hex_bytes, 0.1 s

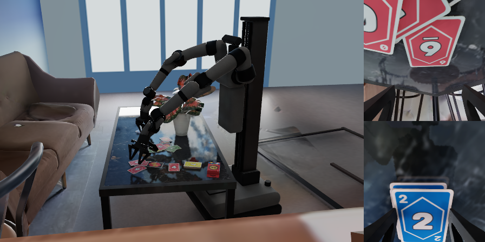R -242 799 2015, -6 100 6, -59 1 -80, 53. L -234 764 1520, -36 85 -39, 72 -1 -70, 68. Camera 820, 0 34 94, 100 0 0

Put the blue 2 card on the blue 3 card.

7F97EE80080080080071F8008008008008008003D5
